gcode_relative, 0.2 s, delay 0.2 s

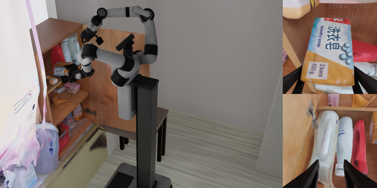R 359 -121 507, 55 -17 -82, 9 98 -15, 38. L 416 46 346, 93 -33 -15, 14 -3 99, 67. Camera -838 1714 1545, 32 -76 -56, -92 -39 0

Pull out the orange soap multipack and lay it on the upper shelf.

T1 G91 G1 X0.2 Y-0.7 Z-0.2 A0.0 B0.0 C-0.1 S38.6
T2 G91 G1 X3.6 Y0.0 Z-7.4 A0.5 B-0.7 C-0.5 S39.5
